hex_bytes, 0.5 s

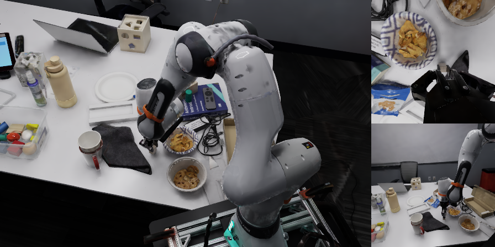R -122 1115 840, 1 100 -2, -52 -1 -85, 26. Camera 1159, 1 76 66, 100 -1 0

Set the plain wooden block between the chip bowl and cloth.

81280982A80E802807FF0
